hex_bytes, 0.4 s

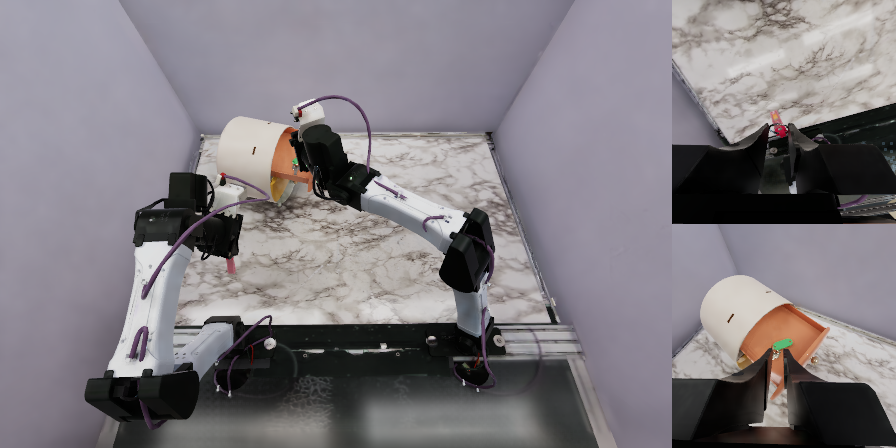R -85 560 543, -42 21 88, 90 -2 43, 18. L -256 648 305, 13 89 43, 96 0 -29, 30. Camera 852, 0 87 49, 100 0 0

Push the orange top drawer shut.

7D19097959BA8637A1BFD800800800800800800D47
